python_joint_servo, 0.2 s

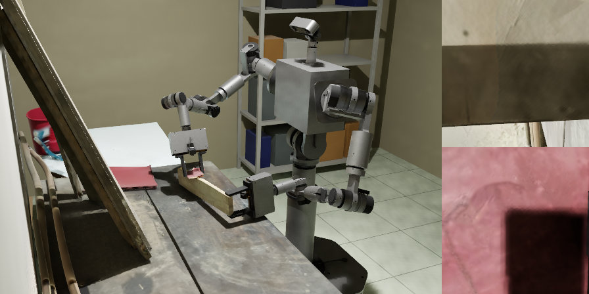R joints 163 -97 -91 -46 38 96 -49, 447 28 103, -2 45 -89, 100 -4 -4, 58. L joints 72 80 -11 -92 63 104 -18, 392 292 79, 98 16 -7, -8 8 -99, 72. Camera 934 1677 834, -32 -88 -34, -94 34 0
right.servo_j([2.847, -1.689, -1.581, -0.808, 0.657, 1.683, -0.856])
right.gripper.move(0.058)
left.servo_j([1.259, 1.396, -0.190, -1.599, 1.095, 1.812, -0.308])
left.gripper.move(0.072)

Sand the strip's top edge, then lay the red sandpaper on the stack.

right.servo_j([2.848, -1.691, -1.583, -0.799, 0.657, 1.678, -0.860])
right.gripper.move(0.055)
left.gripper.move(0.031)
